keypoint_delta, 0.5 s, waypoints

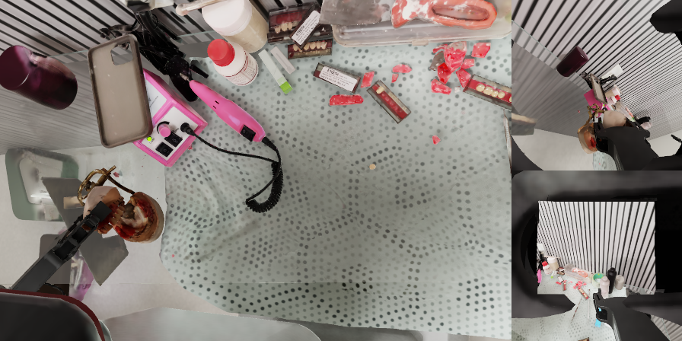R 230 494 73, -26 58 77, 94 -1 33, 66. L -428 628 24, 52 40 75, 64 -76 -4, 60. Camera 727, -31 94 11, 95 32 0

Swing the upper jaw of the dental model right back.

L477484523505498493545511462
